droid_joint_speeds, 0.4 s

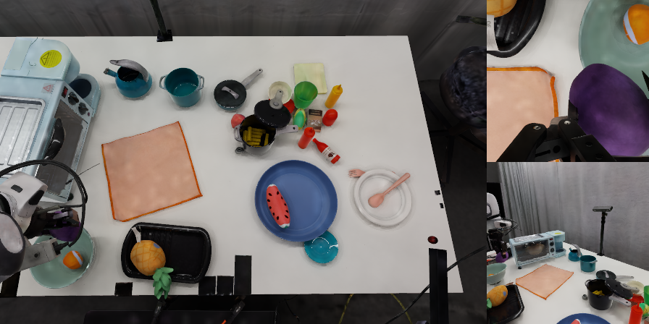R joints 32 -1 2 -135 -1 134 17, 416 280 170, 0 0 -100, -31 95 0, 58. Camera 345 -165 882, 32 0 -95, 0 -100 0

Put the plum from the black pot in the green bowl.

[0.10, 0.12, 0.12, 0.04, -0.01, 0.07, 0.16, 0.79]
